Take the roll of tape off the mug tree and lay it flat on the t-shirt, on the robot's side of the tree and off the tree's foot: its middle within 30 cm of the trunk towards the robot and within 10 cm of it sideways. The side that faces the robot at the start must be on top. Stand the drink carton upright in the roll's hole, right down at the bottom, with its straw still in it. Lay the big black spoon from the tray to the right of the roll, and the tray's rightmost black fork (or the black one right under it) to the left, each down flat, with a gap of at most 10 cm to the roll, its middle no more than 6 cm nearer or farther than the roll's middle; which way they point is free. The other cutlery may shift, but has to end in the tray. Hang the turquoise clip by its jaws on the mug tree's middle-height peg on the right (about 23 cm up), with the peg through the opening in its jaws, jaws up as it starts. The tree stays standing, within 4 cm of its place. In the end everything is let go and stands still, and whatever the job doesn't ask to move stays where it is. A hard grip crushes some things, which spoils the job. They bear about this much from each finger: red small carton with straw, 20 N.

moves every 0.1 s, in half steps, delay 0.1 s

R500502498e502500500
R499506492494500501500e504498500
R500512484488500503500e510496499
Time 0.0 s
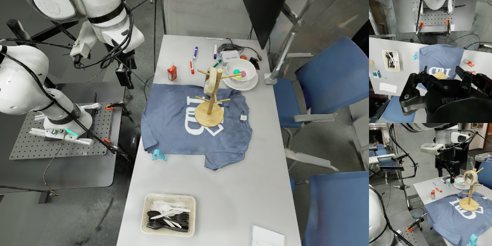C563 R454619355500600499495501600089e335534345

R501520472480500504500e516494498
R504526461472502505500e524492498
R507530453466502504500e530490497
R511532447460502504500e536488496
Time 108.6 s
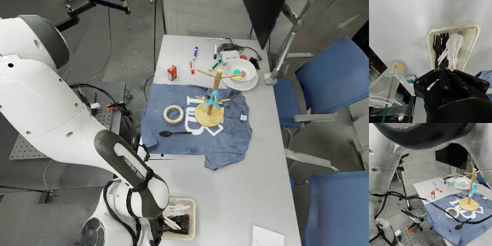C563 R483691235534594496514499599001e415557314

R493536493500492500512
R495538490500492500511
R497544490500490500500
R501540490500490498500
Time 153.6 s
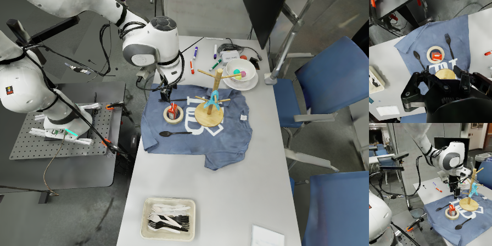C563 R485666372501600501534499594078e388533354

hold
hold
hold
hold
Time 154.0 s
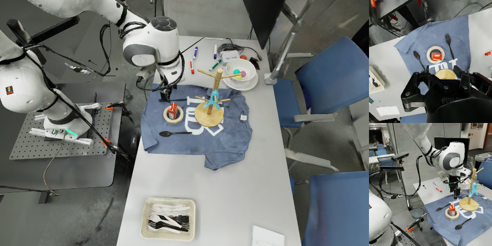C563 R485666372501600501534499594078e388533354

hold
hold
hold
hold
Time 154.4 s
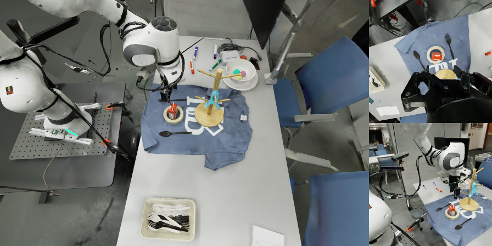C563 R485666372501600501534499594078e388533354

done
